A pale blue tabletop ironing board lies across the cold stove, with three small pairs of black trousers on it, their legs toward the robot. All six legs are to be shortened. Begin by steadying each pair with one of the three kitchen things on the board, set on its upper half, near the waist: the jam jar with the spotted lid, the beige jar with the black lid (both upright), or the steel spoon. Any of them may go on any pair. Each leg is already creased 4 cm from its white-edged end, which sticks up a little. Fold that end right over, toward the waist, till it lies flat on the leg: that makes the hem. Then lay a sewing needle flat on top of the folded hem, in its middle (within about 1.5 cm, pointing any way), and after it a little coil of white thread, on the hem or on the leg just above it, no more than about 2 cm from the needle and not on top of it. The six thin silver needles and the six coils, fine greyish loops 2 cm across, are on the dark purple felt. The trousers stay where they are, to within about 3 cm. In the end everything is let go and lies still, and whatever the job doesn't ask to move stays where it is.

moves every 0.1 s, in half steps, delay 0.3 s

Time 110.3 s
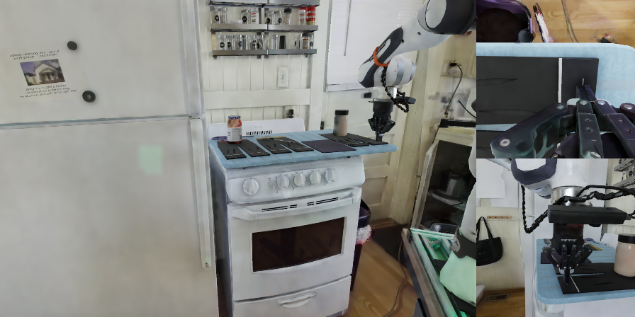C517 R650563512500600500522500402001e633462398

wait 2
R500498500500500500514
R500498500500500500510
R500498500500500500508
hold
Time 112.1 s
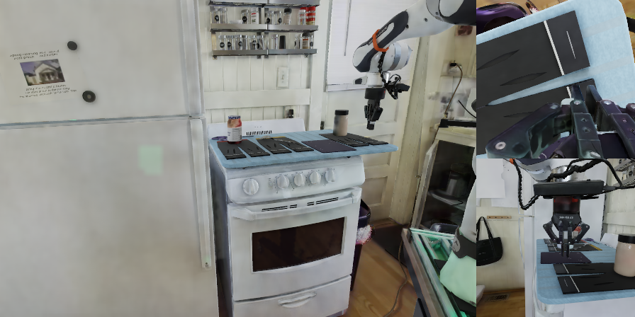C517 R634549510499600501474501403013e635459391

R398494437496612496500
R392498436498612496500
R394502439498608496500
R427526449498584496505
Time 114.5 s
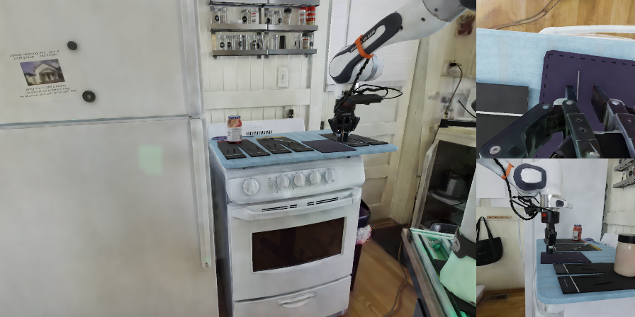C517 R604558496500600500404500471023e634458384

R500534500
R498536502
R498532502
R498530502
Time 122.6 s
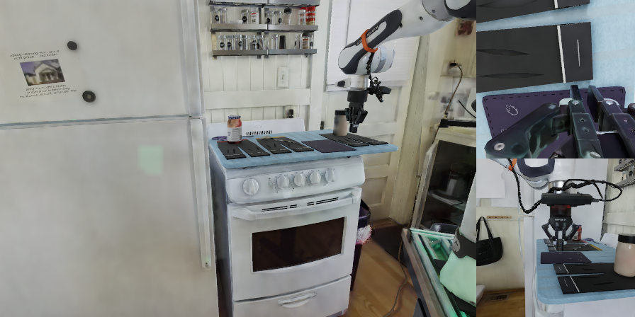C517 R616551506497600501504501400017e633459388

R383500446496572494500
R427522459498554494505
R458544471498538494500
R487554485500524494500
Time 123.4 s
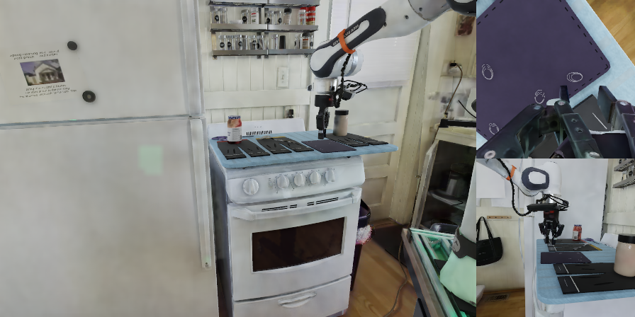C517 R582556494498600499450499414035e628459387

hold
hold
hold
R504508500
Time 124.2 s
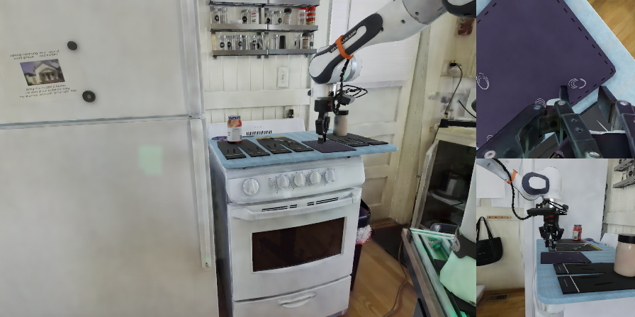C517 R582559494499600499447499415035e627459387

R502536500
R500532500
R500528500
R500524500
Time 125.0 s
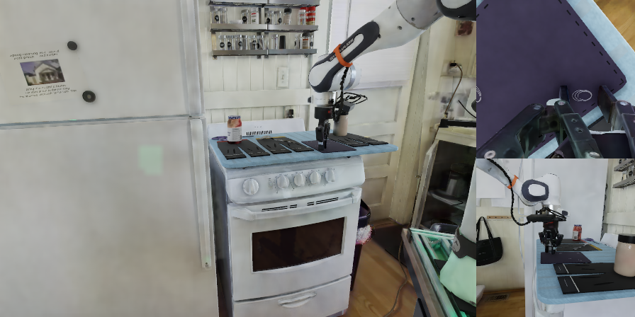C517 R583565494500600500447500415035e626460389

R498518500500498500465
R498516498500498500468
R495514492498498500478
R495502492498498500482
R495490492498498500482
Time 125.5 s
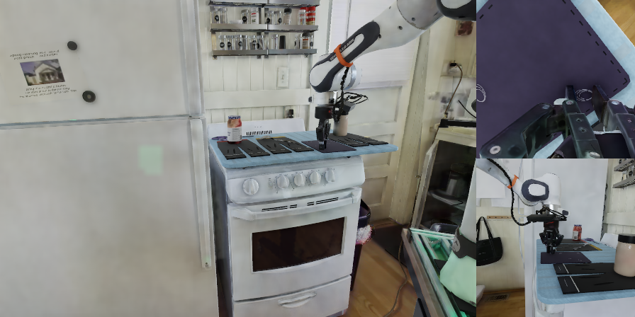C517 R584565495500600501447500415018e626460389

R495462492498498500482
R495432492
R497422490
R499424488
R503446488
R505468488
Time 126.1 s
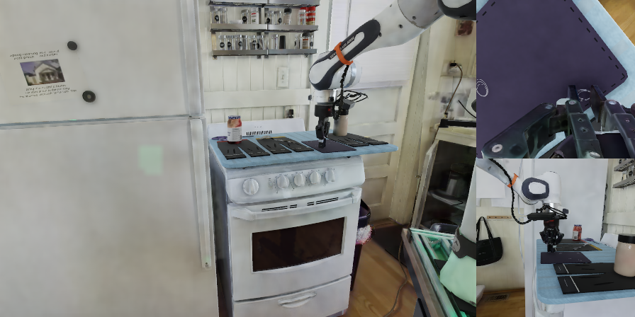C517 R583562495499600501447500415018e626459388

R505484488498498494490
R505490490498498494490
R505490490498498494490
R503490492
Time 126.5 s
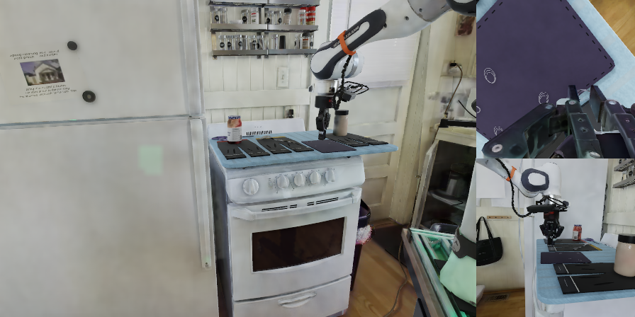C517 R582555495498600501447500415018e628459386

R500490494
R500494496
hold
hold
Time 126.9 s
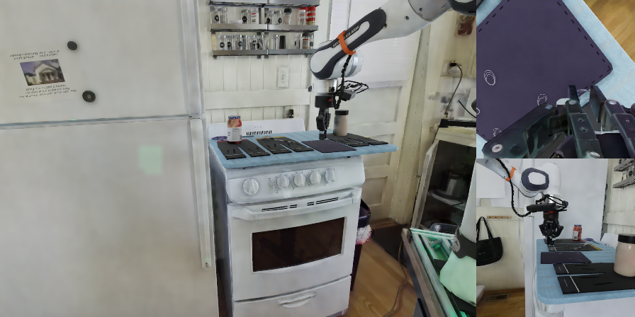C517 R583554494500600500447500415018e628459386

hold
hold
hold
R486502499500504500490
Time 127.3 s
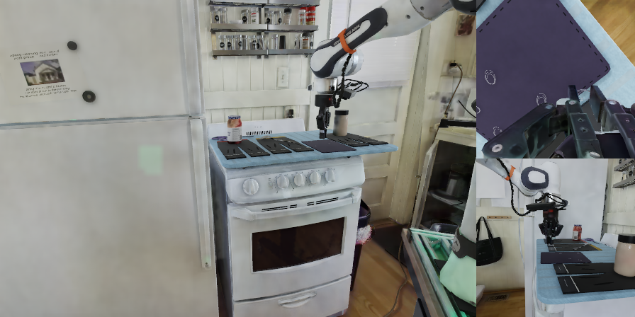C517 R583553494500600500448500415018e629458386

R474502496500506500490
R433500489500516500490
R399500487500524500490
R357500482500534500490
R329502482498542500490
R313506483498546500490
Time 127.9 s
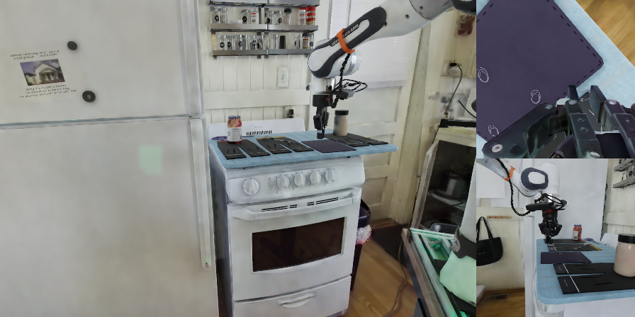C517 R577553492500600501442501418018e627459386

R306508487496548502490
R306510491496550502490
R306510493496550502490
R306510493496550502490
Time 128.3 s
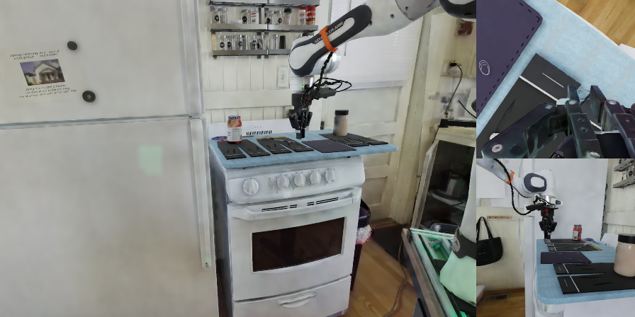C517 R552551486501600502427502432018e619461388

R302510492496550500490
R302512492496548500490
R302514492496548500490
R332536498496540502490
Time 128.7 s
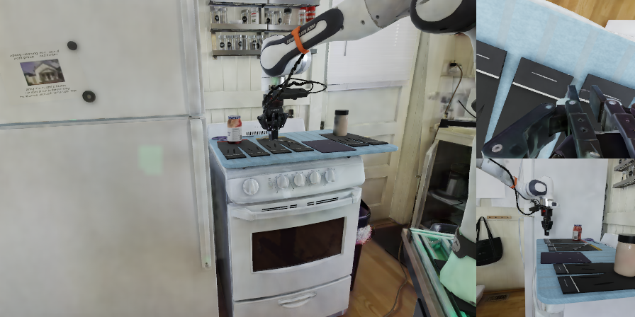C517 R525550481500600502412501452018e605467392

R357558504496532502490
R407572512496520502490
R443574514496512502490
R469562514496506502490
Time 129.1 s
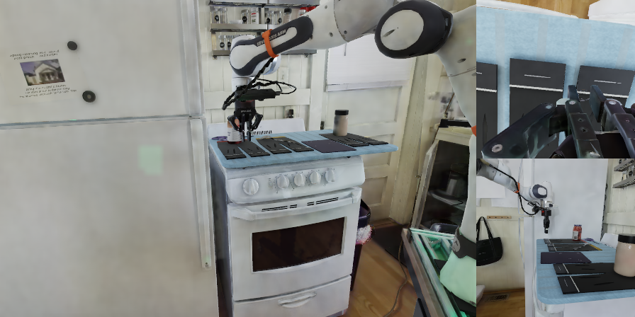C517 R501552477501600502404501472018e591477396

R477548512496504504490
R479530511498502506490
R481520511498502506490
R481514511498502506490
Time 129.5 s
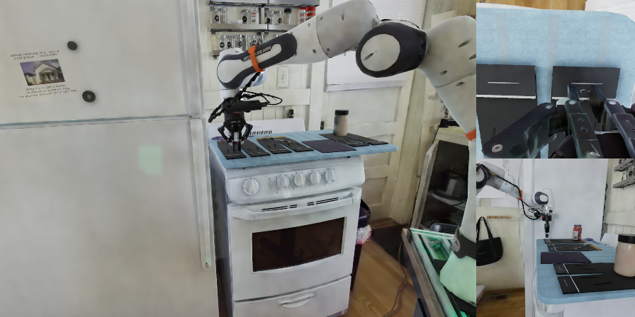C517 R496561478503600501403503476018e585483399

R483514511498502506490
R483516509498502506490
R483516509498500506490
R485516511
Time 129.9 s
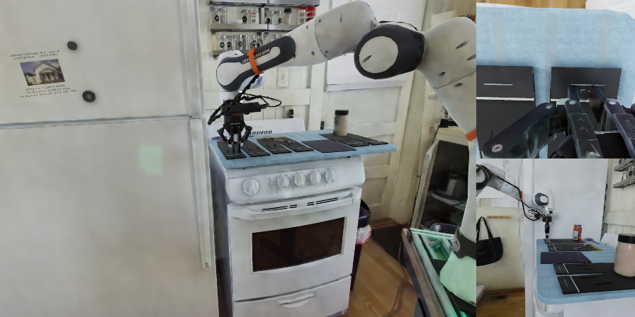C517 R495561478503600501403503477018e584484399

R489512509
R495506508
R498500504
hold
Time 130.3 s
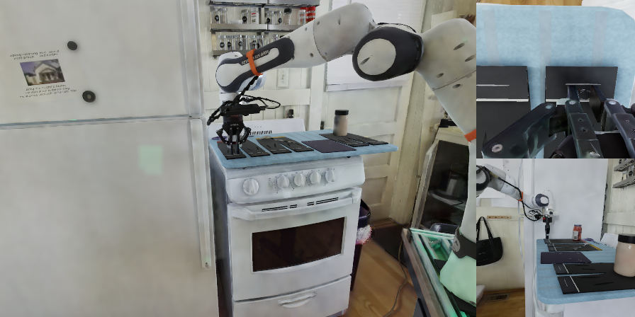C517 R494563479501600500402501478018e584485400

R500496498
R502498498
R504500498
R504500496
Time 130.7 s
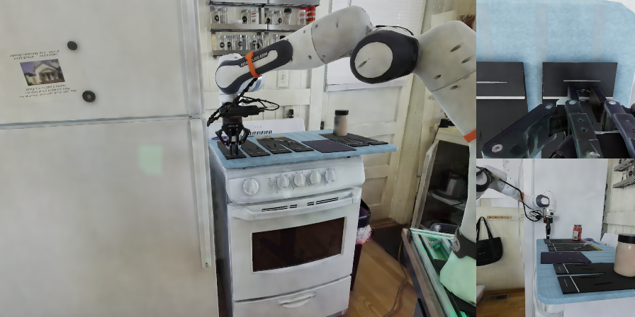C517 R493563480500600500403500477018e583486400

R504500496
R504500496
R504500496
R504500496
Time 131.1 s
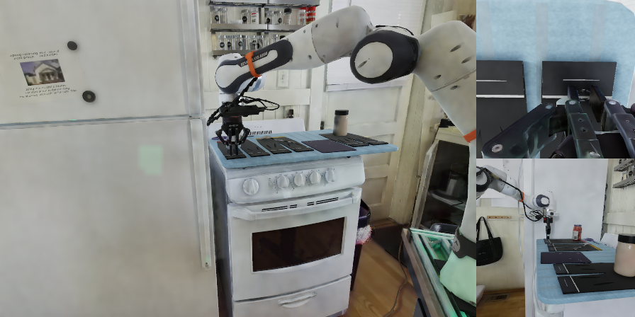C517 R493563480500600500403500477018e583486400

R504500496498500500514
R504500496498500500510
R504498496498502500510
R504498498
R504486498
R504472498
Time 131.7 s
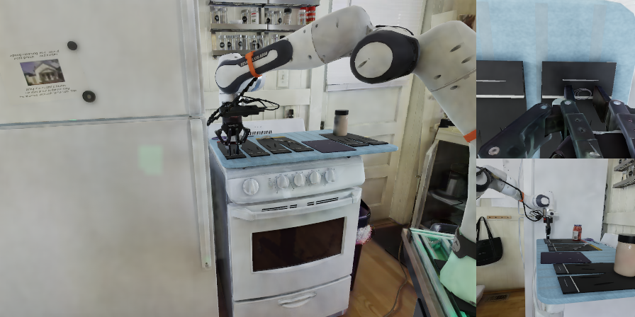C517 R493563480500600500403500477029e583486400

R508442501
R510414503
R533412518500506500500
R556424534502510500500
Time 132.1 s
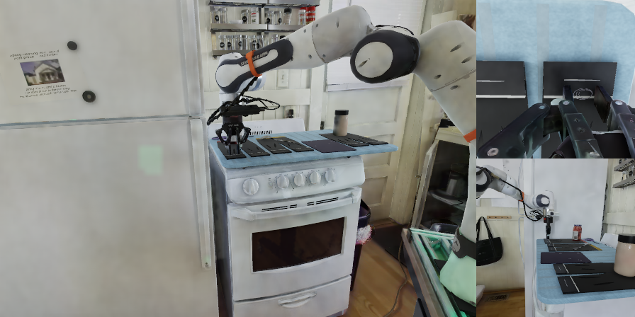C517 R494562479500600500403500477028e584485400

R596454557500516498500
R625478571500520498500
R647494578500522498500
R655498579500524498500
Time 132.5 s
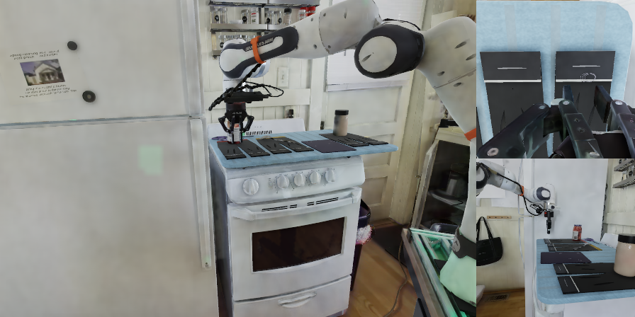C517 R498551482499600500402499480028e587483401

R655498577500524500500
R651496575502522500500
R647496574502522502500
R645496574504522502500
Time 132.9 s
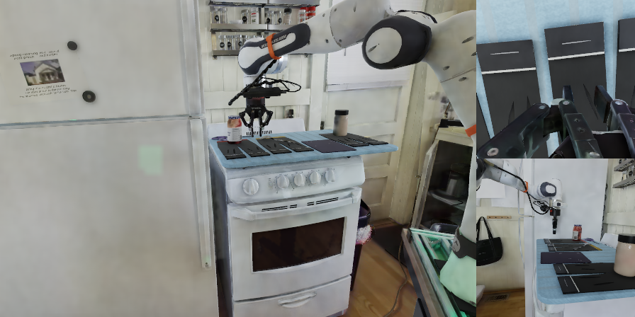C517 R522549497501600499400501493028e595477403

R643496576504522502505
R643496576502524502505
R641496578502524502505
R639496582502524502500
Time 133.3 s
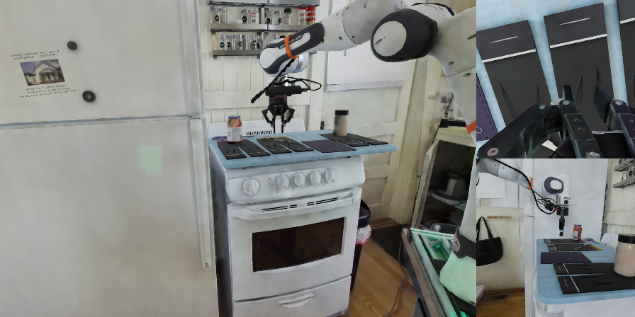C517 R546549510501600499400501506029e602474405

R625502575502520502500
R611510570502518500500
R574534555502512500500
R543556543502508498500
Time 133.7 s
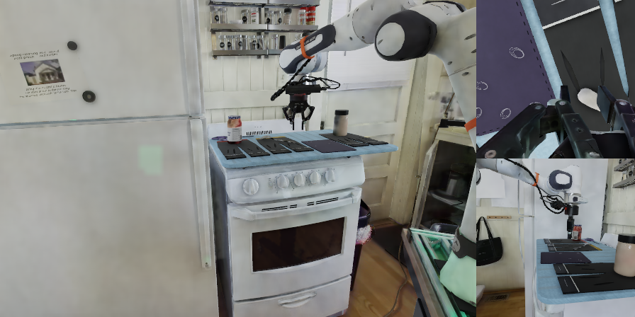C517 R566548520500600499401501517034e607474408

R514564529
R497562522
R491540515
R489520513
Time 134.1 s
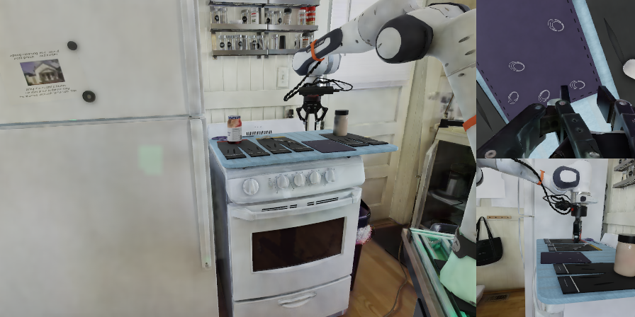C517 R581553527499600498403500524034e610475412

R489506511
R489500511
R491500509
R491500509
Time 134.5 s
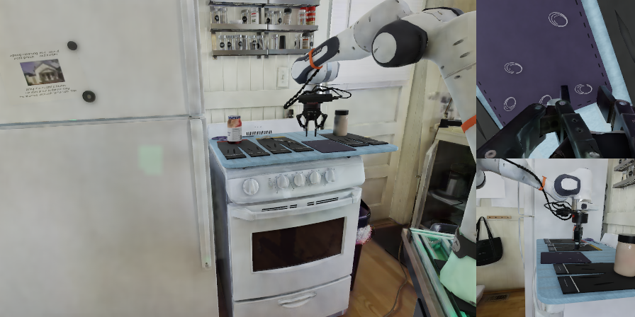C517 R581558527500600498403501525034e609476413

R491502507
R494502506
R498502504
R500504504
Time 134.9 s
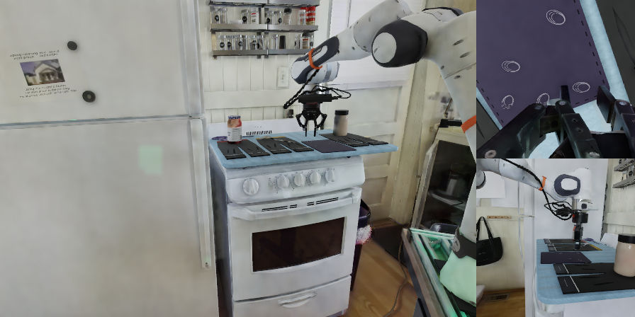C517 R580558528500600499403500524034e609476413

R502502504
hold
hold
hold
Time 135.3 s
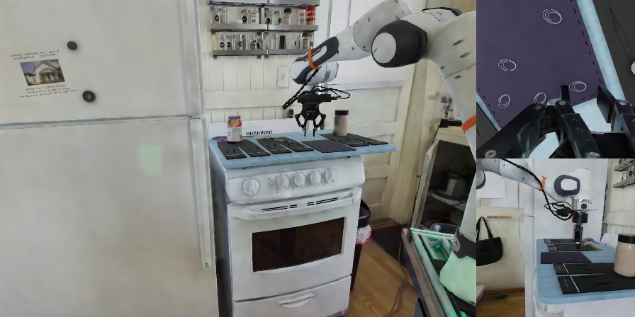C517 R579558528500600499403500524034e609476413

hold
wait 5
R502508500
R500516500
R500524500
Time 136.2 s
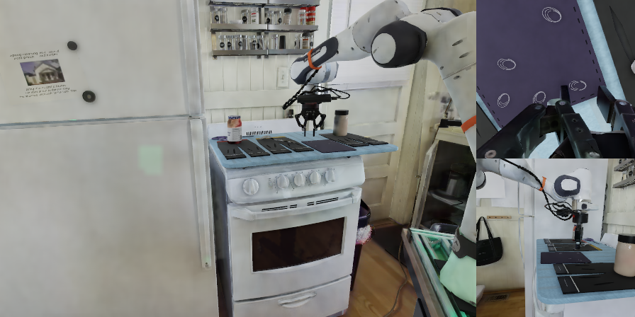C517 R579558529500600500403500524034e609476413

R500530500
R498534498
R498534496
R498532494
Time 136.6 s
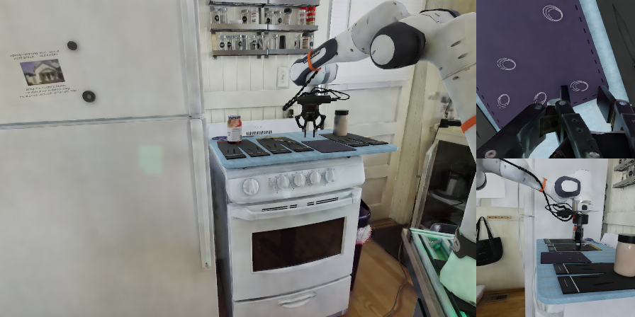C517 R580560529501600499403501524034e608477414

R497530492
R495526492
R495522490
R495522490
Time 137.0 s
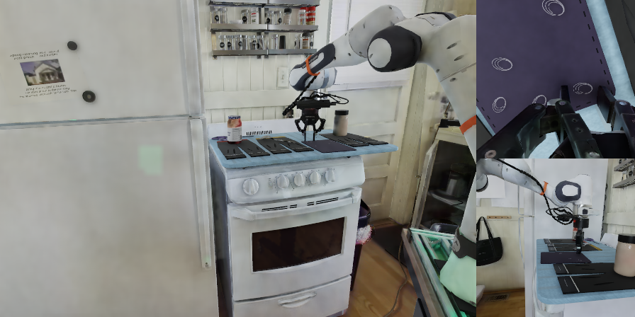C517 R580564530502600500403502524034e607478415

R495522490
R495520490500500504466
R495518490500500504466
R497518490500500504469
R505516486498500500479
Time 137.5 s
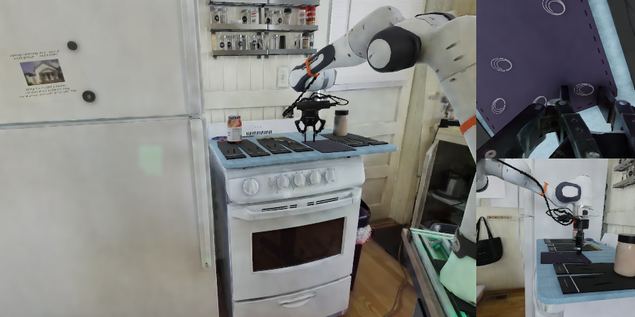C517 R580565530502600500403502524032e607478415

R509506487498500500482
R509494487498500500482
R509464487498500500482
R509436487
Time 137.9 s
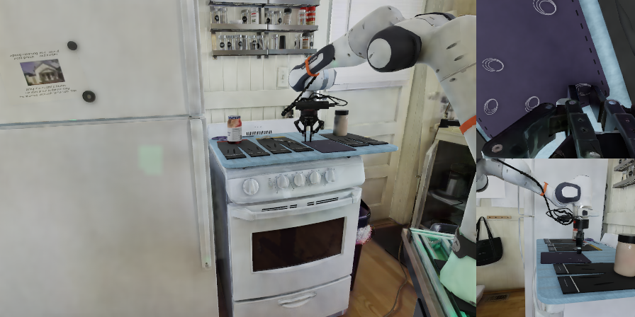C517 R578565531500600501403500524018e607478415

R509424487
R509420485
R509440483
R509460483
R511478485
R511484485
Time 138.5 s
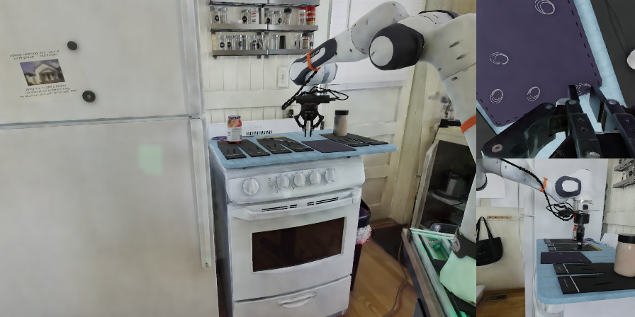C517 R578557531499600501403498524018e608477414

R511486487
R511486487
R509484489
R507486490
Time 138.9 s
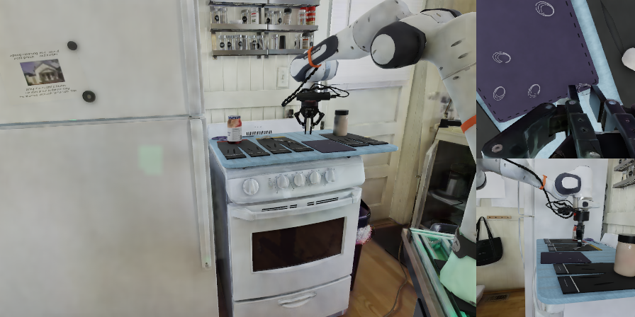C517 R578556530499600501403498524018e609477413

R504490494
R502494496
hold
R498504500
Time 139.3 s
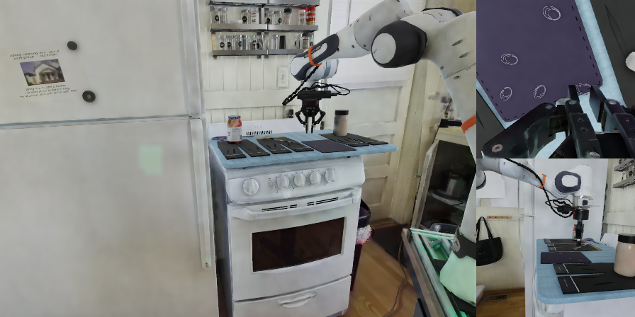C517 R579554529500600500403500524018e609476413

R498504500
R498504500
R498504500
R498504500
